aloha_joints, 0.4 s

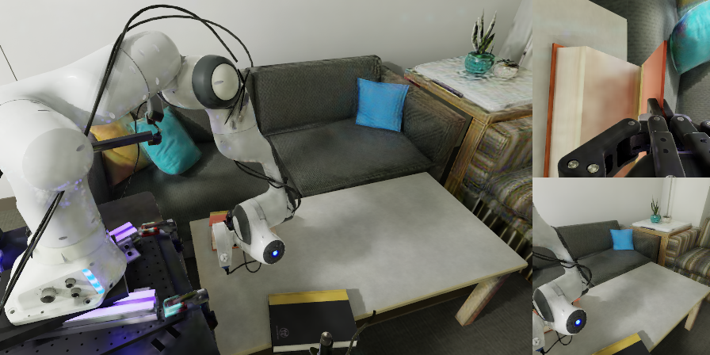R joints 25 78 -16 -105 107 101 -82, 380 238 106, -8 88 -46, 10 47 88, 4. Camera 124 -558 971, 36 69 -62, 89 -46 0
[0.444, 1.369, -0.285, -1.832, 1.869, 1.770, -1.438, 0.05]

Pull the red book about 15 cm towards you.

[0.463, 1.356, -0.283, -1.879, 1.865, 1.775, -1.476, 0.00]
